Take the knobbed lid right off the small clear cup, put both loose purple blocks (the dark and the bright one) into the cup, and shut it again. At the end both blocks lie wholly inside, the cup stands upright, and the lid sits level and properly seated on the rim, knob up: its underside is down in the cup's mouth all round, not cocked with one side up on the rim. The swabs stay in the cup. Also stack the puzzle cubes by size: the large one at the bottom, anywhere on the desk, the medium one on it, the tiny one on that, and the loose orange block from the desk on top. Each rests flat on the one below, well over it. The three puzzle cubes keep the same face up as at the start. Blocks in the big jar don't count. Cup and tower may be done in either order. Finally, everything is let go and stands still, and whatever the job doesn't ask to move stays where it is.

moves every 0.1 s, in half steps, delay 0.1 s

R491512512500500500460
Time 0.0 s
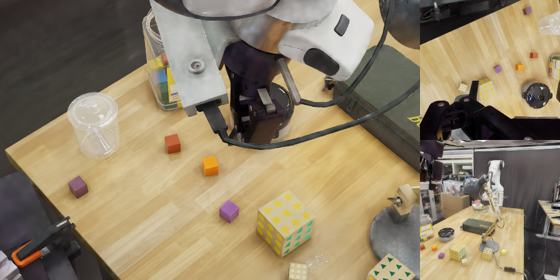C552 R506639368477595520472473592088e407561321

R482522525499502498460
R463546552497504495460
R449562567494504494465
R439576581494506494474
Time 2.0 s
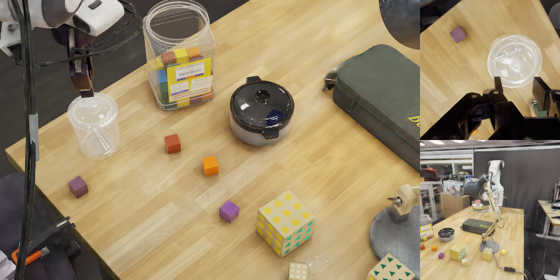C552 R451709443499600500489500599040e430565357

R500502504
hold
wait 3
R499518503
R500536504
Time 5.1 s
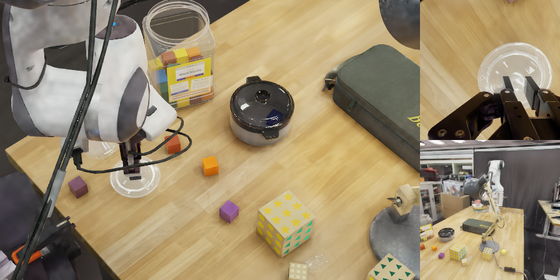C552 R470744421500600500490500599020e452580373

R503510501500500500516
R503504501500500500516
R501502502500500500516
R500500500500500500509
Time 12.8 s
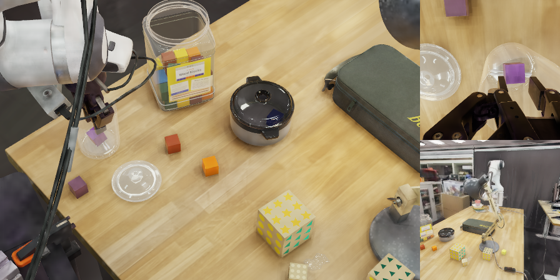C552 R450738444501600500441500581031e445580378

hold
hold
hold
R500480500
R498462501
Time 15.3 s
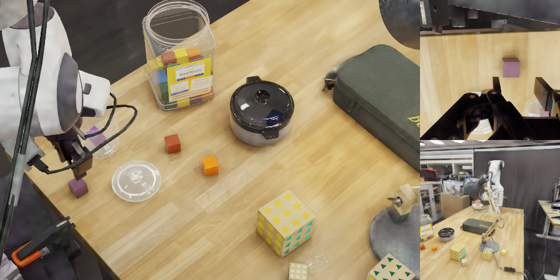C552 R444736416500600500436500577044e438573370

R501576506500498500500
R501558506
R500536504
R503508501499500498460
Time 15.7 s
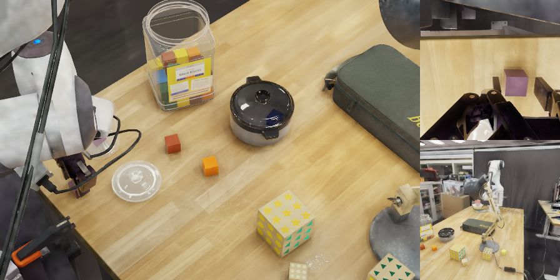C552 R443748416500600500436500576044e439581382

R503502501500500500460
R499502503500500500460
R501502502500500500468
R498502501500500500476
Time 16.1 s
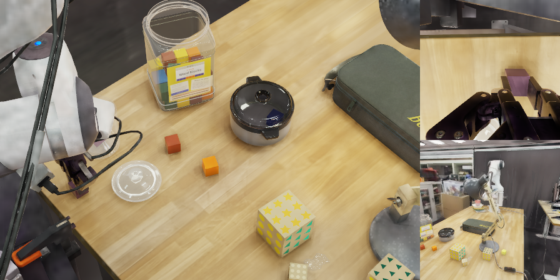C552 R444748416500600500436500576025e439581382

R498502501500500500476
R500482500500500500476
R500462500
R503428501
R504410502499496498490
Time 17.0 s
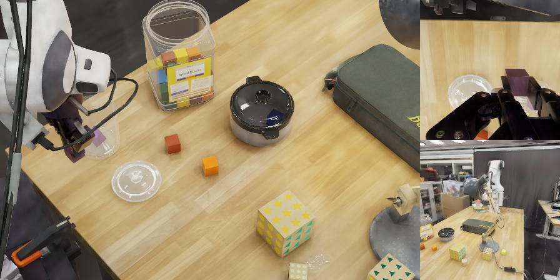C552 R445724422501600501432500573025e434567359

R520462588497494502490
R524490595498494501490
R520516577
R515520552
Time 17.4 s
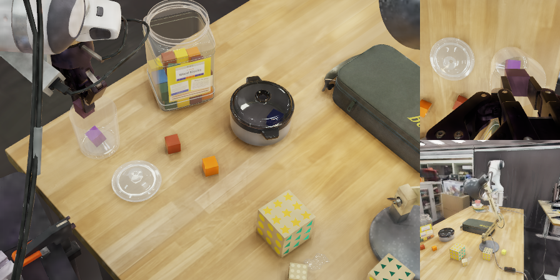C552 R449717440500600500429500570025e435567360

R505506520
R500500504
R501498497
hold
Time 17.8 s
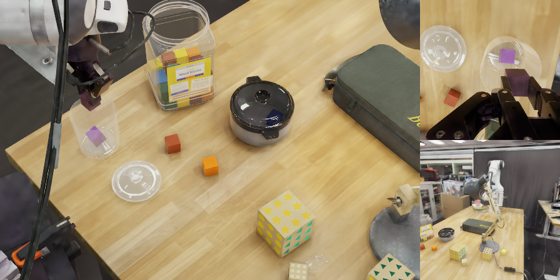C552 R450719445500600500429500570025e440570365

hold
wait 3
R499520498
R499542498
R500574500500498500490
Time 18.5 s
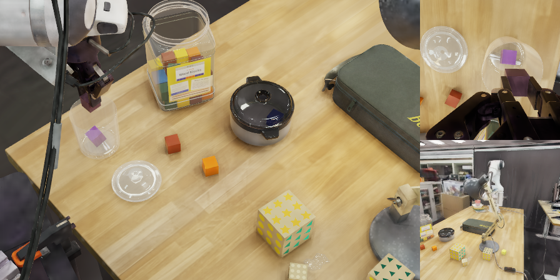C552 R450721444500600500429501570025e440571366

R502588503
R503568505
R502540508
R505510504500500500514
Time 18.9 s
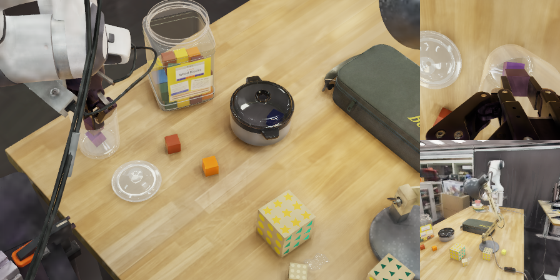C552 R450736444500600499428500570025e447579375

R501504502500500500507
R500502500500500500507
hold
hold
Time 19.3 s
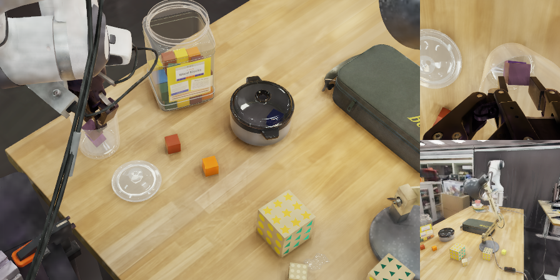C552 R450736444500600499428501570031e447580376

hold
hold
hold
R499484503
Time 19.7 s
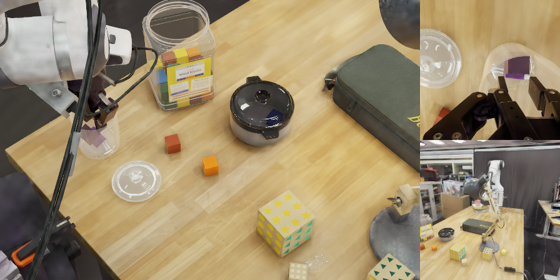C552 R450736444500600499428501570031e447579376

R499466503
R501430497
R500410493
R516428472498496501509
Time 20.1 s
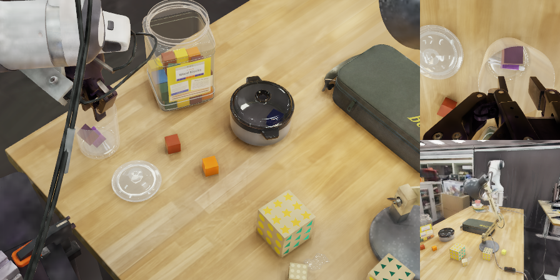C552 R451727445501600500428501570031e444575371

R529458455499494503509
R556506430502494503506
R569528417501492502500
R565548417501490502500
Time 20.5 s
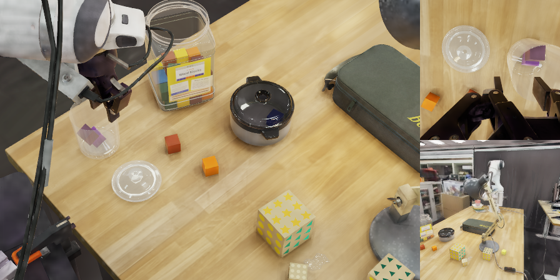C552 R460721434500600499426501567041e441569361

R558552433500490500500
R535548461
R518540480
R503518498
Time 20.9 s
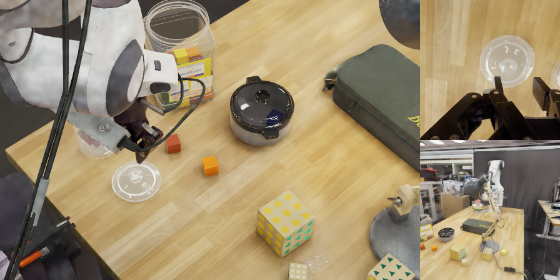C552 R470731421500600499422500563040e448572361

R502504499
hold
hold
hold
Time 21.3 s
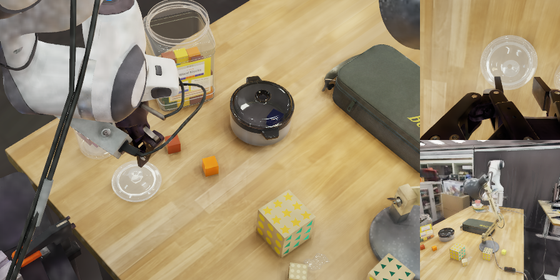C552 R470732421500600499422500563040e450574363

R499516498
R499534498
R498560501
R502572503
R504556502
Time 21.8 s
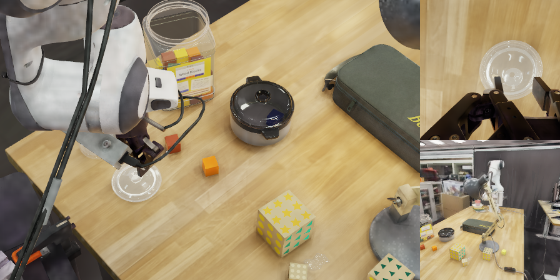C552 R470741420500600499422501563040e453578368

R502532503
R503508501502498499460
R501502502502498499460
R500502500501500502463
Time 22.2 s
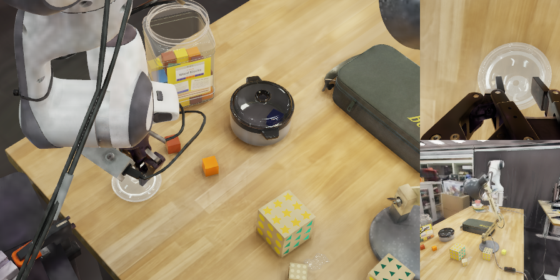C552 R470747421500600500422501562033e455583374

R500502500500500500473
R500502500500500500480
R500502500500500500480
R500502500501500502480
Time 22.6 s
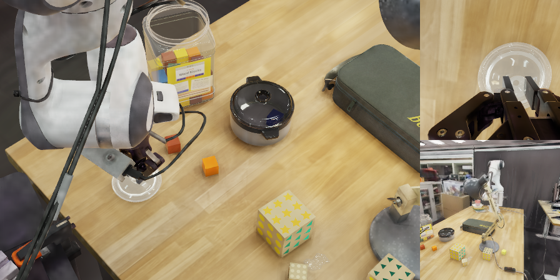C552 R470747421500600500422500562020e455583374

hold
hold
hold
hold
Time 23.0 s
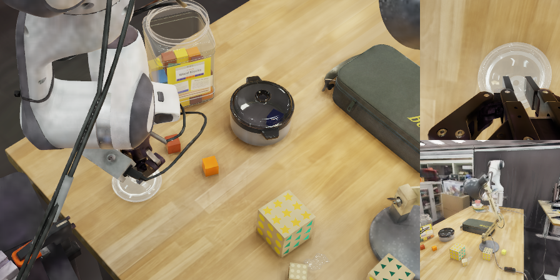C552 R470747421500600500422500562020e456582373

R500482500
R498464501
R498418501501498497490
R495388503504498495490
R480372514506496494490
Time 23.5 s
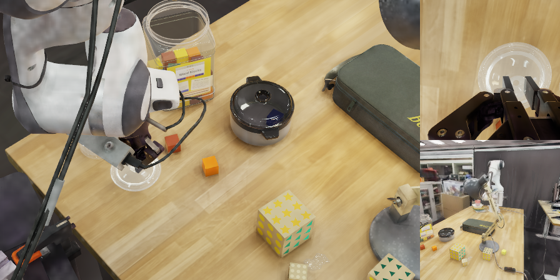C552 R470736422501600502421499562020e451576366

R469378526506494494490
R449410551506494494490
R441440565506494494490
R434480577507496496490
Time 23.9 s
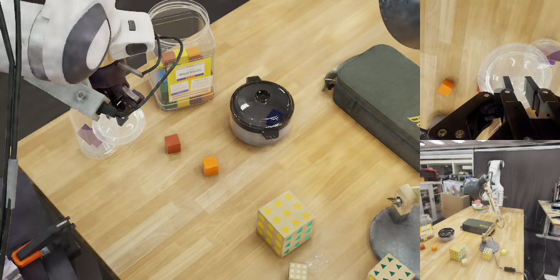C552 R462714431506600508419500558020e433565354

R438498579505498497490
R457516553502498496490
R485524525
R505514504
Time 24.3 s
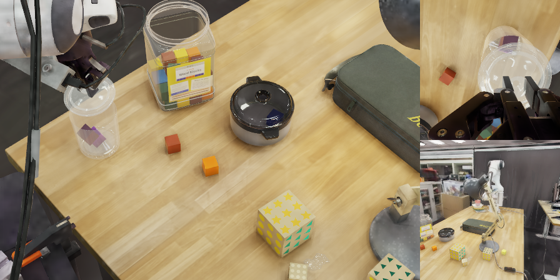C552 R451714444507599511417500556020e434566359

R500502504
R500496500
R501496497
R502498496
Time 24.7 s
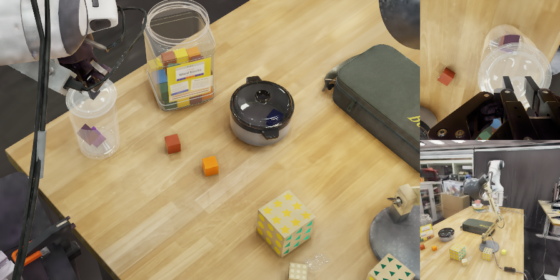C552 R451715445507599511417500556020e436567361

R503496498
hold
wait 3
R499514498
R498528497
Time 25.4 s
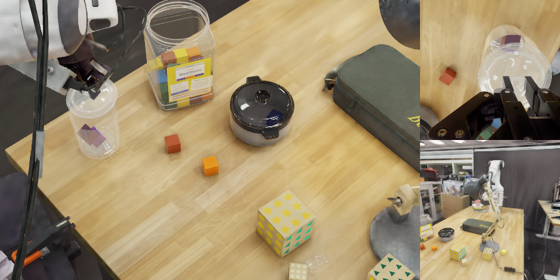C552 R451715444508599511417501556020e436568361

R497534499
R499528503
R502516503
R499512503
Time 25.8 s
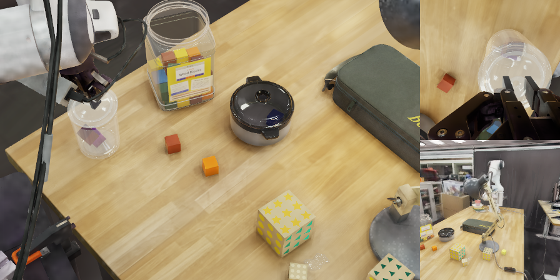C552 R451721444508599511417501556020e439570364

R497508499
R494506494
R495506496496500505490
R500506500489500509490
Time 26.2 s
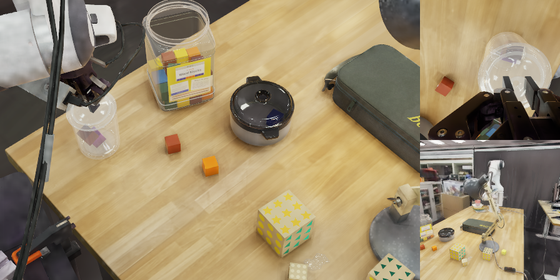C552 R450722443508599510417501556020e440571365

R504506507484498512490
R502508511484498512490
R501504506491500508516
R498502504498500504516
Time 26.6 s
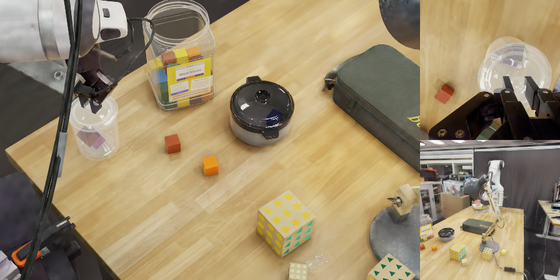C552 R451724443501600500417501556020e443572366

R498500501501500502516
R498500501500500500509
hold
hold
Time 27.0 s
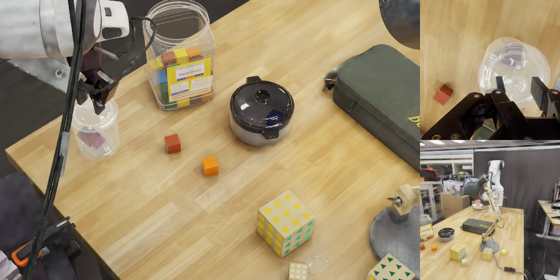C552 R450724444500600500417501556036e444572366

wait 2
R502482499
R502464499
R525450480502500499536
R545452462503502498536
R580470438505502497534
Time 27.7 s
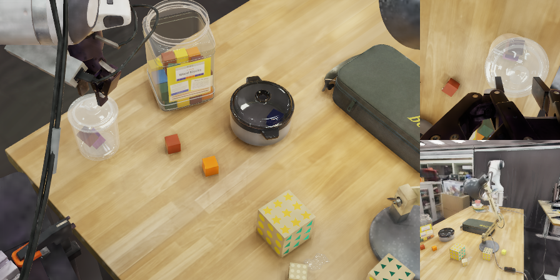C552 R456715440502600501418501557047e439568360

R593486430506502499525
R603500427508504498517
R604506429509504495508
R600510429508504493500
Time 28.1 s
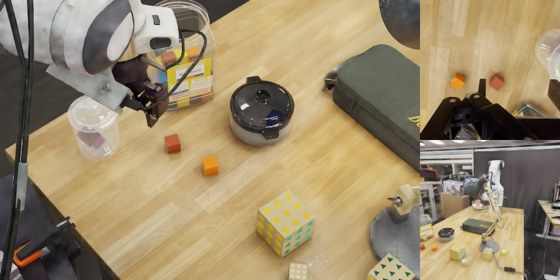C552 R475713427504600505420501560073e437565353

R601512428508504493500
R604512429509504492500
R602514430510504494500
R602516430510506494500
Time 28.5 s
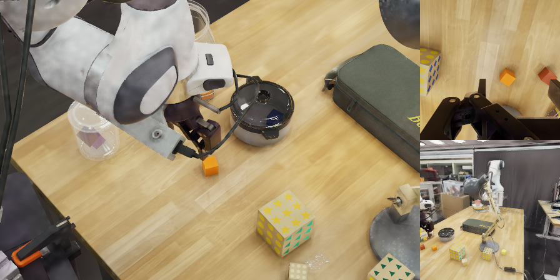C552 R497715411510599510422501563073e442566348

R605514430509506492500
R604514433509504492500
R603514431508504493500
R605516430509504495500
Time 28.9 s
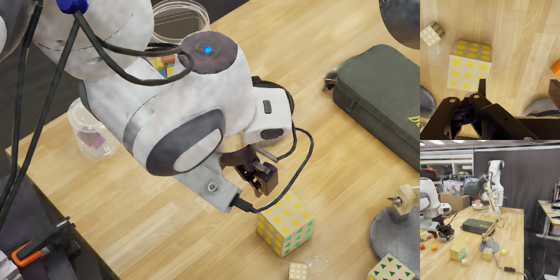C552 R520718395516597516426502567073e453569342

R603514434510504494500
R604514433510506494500
R604514433508506493500
R606516439509504495500
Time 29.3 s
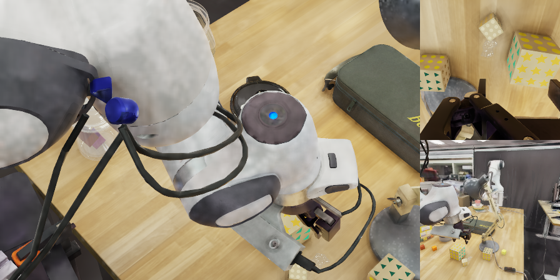C552 R545721377523595521430501571073e466577330

R607518437509502495500
R600524438507502496500
R592526447505502497500
R563526477
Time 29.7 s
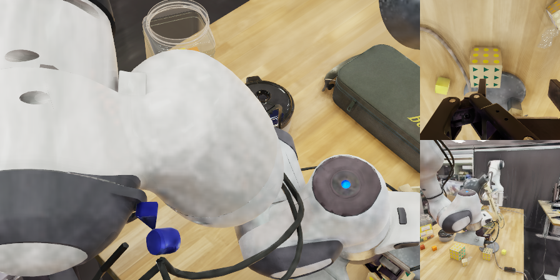C552 R564724365526593525432500573073e475585320

R543526486502500499500
R515516498
R505506501
hold
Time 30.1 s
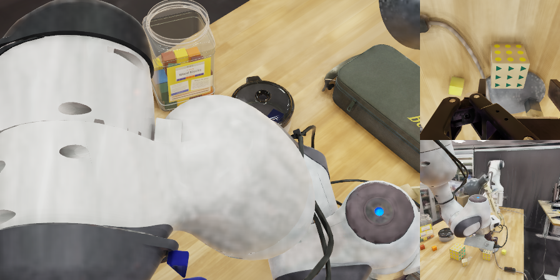C552 R572729362527593526432499573073e480591317

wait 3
R509518507
R518534510
R528562520
R532576523
